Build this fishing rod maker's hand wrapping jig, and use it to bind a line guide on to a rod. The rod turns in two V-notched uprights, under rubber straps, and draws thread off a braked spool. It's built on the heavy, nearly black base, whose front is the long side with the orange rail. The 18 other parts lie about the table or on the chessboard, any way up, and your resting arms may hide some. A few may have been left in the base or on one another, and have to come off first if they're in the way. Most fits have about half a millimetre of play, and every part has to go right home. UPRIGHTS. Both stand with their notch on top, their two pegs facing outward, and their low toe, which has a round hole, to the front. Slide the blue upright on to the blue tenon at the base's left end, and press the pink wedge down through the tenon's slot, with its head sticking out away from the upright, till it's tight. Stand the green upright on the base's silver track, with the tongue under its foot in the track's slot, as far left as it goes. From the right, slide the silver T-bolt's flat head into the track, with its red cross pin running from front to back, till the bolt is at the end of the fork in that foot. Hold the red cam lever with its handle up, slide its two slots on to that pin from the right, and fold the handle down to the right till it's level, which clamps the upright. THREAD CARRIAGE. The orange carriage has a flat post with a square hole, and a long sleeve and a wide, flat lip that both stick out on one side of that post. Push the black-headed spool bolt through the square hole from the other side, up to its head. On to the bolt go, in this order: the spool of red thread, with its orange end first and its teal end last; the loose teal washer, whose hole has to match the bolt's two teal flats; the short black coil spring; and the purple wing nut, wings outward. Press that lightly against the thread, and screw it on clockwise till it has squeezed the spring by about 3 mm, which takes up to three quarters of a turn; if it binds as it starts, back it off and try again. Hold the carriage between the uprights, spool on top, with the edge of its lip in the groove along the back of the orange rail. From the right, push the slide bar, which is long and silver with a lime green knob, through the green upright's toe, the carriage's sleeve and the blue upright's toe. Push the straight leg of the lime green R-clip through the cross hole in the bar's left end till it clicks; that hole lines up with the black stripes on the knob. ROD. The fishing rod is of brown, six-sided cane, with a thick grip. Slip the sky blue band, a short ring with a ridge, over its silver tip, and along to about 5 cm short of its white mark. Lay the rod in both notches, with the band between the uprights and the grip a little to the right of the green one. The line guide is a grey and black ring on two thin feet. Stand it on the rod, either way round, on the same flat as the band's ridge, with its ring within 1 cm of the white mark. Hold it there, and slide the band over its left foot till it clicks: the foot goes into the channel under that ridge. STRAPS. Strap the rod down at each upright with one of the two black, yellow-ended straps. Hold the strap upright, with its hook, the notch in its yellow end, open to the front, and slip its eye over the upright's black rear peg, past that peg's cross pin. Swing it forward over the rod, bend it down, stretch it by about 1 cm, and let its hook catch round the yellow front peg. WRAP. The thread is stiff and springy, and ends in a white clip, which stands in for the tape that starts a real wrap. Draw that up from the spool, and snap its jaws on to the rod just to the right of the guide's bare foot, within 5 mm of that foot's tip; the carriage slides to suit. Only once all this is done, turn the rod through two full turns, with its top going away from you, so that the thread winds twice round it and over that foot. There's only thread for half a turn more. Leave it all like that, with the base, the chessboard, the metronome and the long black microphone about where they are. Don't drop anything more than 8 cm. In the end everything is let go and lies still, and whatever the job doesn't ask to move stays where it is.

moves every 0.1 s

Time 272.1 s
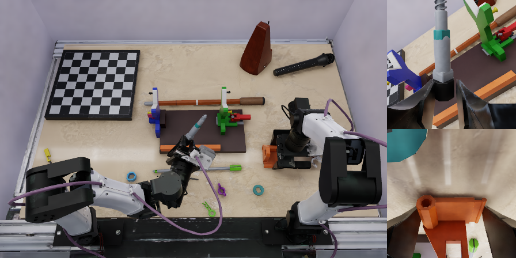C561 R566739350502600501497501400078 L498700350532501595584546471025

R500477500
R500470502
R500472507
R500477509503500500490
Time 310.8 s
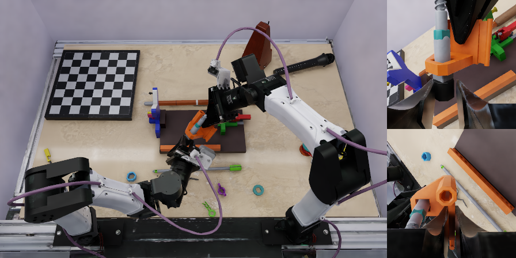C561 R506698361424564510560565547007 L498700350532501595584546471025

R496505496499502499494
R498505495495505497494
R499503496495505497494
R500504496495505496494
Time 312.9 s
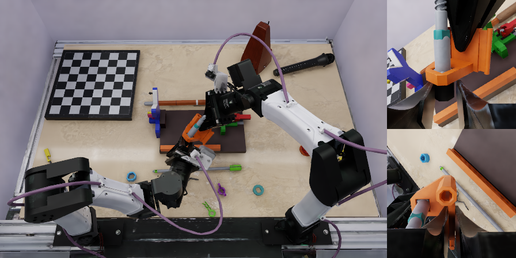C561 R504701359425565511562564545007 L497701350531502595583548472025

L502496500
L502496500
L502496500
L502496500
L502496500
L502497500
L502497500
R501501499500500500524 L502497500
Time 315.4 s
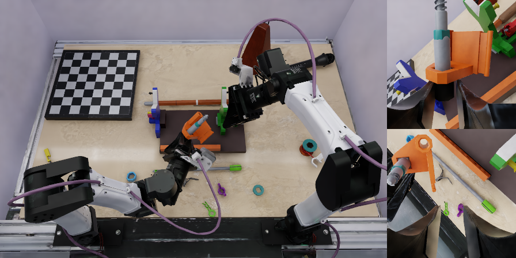C561 R525695358432572511568557546029 L496699352537499593575560471025

R541502494505497488500 L497496503509509511490
R540503494505496489540 L497495502509510510490
R542504495505496489540 L496494502509510510490
R549508495505497488533 L494493503510510511490
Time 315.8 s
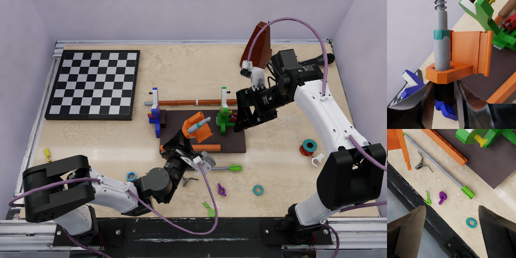C561 R536698359438578512571549550069 L495699353544498590564571470025

R541506495504498489506 L495492502508509508490
R541509492504497489500 L496490501509509508490
R542511490503496488500 L496490501509510509490
R549515490502497488500 L495492501510511511490
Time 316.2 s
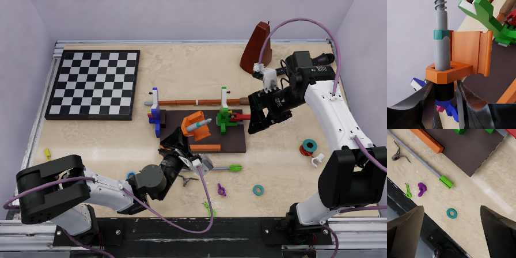C561 R548701359445582515574540554073 L494698354551497586554579471025

R541511490501498489500 L495493501509509508490
R541511489501497489500 L498495499506507505490
R541511489501496489500 L500497497504506503490
R548513489501496488500 L499497497503504500490
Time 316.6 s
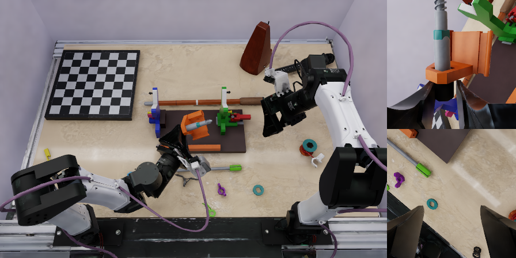C561 R560705360452586517576532556073 L494697355555496583548583472025

R541510489500497490500 L497498497502503499490
R540511488500497489500 L496498498
R541512488500496489500 L496497499
R547514488500497488500 L498495500
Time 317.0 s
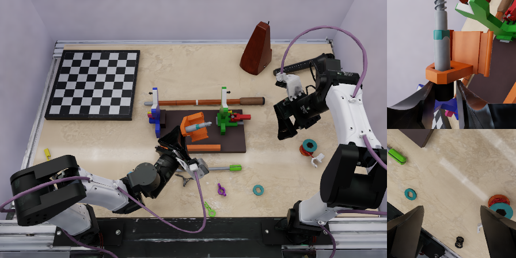C561 R572708359459589518578524558073 L493698354557496582546584472025

R539511490499497489500 L499494500
R538512491500496489500 L500497499
R536514492500496488500
R538515492500497489500
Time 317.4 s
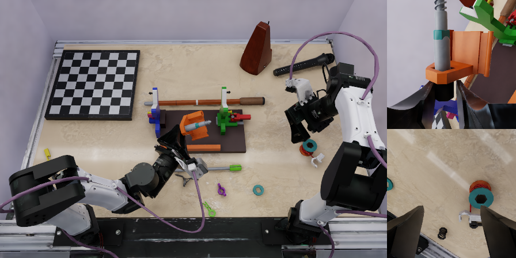C561 R582711358467592520578515561073 L493696354557494582548583473025

R536514493500498489500
R528511495499498491500
R522512495499498492500
R518513494498498492500
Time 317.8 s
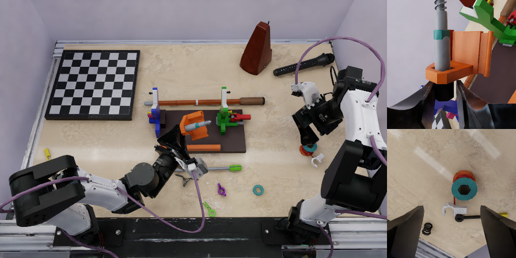C561 R589714359473594522577507563073 L493696354557494582548583473025

R516514493498499493500
R515512494498500493500
R514510495499500494500
R514509495499501494500
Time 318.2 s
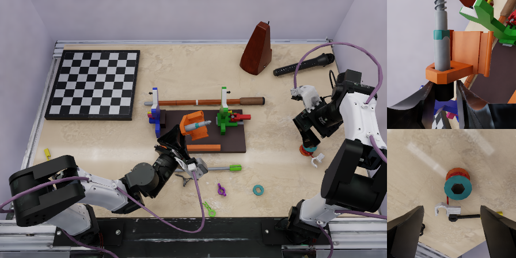C561 R592717359478595522576503565073 L493696354557494582548583473025

R514509495499501494500
R512507494499501495500
R510505494498501496500
R508503494498501497500
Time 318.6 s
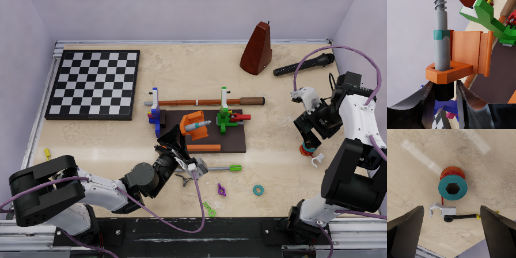C561 R594719359480595523576500565073 L493696354557494582548583473025

R507502493498501498500
R506501493498502498500
R505502492497502498500
R504501493497502499500
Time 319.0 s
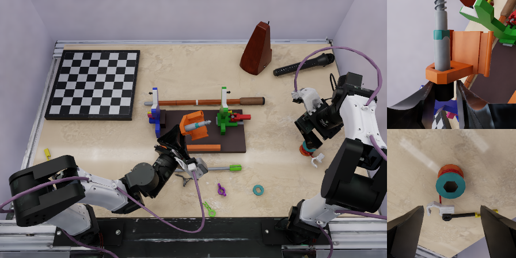C561 R595719358482596522576499565073 L493696354557494582548583473025

R502500494
R501500495
R499500496
R498500497
